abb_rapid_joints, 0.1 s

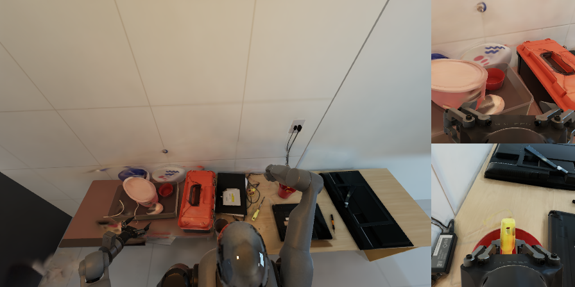R joints 59 70 -143 79 -150 26 47, 560 -508 133, 13 -66 -74, -98 -21 2, 24. L joints 130 -52 -111 -121 -52 34 51, 302 461 273, 78 -30 -55, -36 -93 0, 103. Camera -75 68 1272, 68 -3 -73, -5 -100 -1
T_ROB_R: MoveAbsJ [59.2,70.4,-143.4,79.4,-150.2,25.5,47.5], vmax, fine, tool0;
T_ROB_R: g_MoveTo 24.2;
T_ROB_L: MoveAbsJ [129.5,-51.9,-110.7,-121.1,-52.4,33.9,51.4], vmax, fine, tool0;
T_ROB_L: g_MoveTo 103.2;

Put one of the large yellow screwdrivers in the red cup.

T_ROB_R: MoveAbsJ [58.1,70.6,-142.8,78.9,-150.0,26.2,47.5], vmax, fine, tool0;
T_ROB_R: g_MoveTo 0.0;
